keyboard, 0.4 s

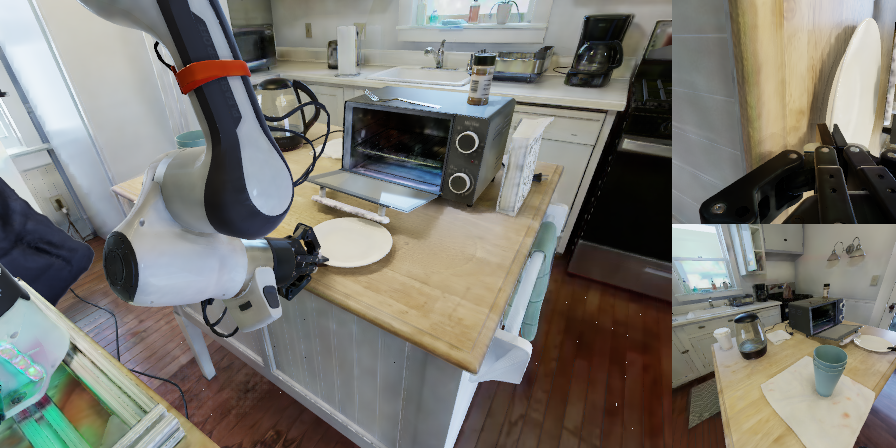R -44 386 492, 52 53 67, 33 -85 41, 4. Camera 404, -2 53 85, 100 4 0

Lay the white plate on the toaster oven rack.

> a17 r15 s14 i2 l2 x4
